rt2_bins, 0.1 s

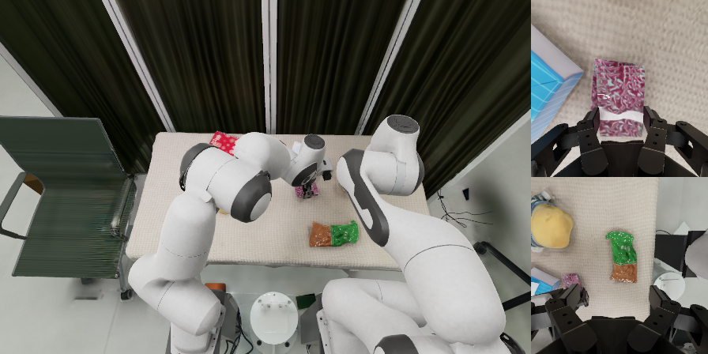R 328 -257 306, -2 2 -100, -100 3 2, 85. L 474 -115 39, -1 -1 -100, -97 -26 1, 53. Camera -119 20 1151, 50 2 -86, 5 -100 1

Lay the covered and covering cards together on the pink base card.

0 128 128 128 128 128 128 0 128 128 127 128 128 128 218
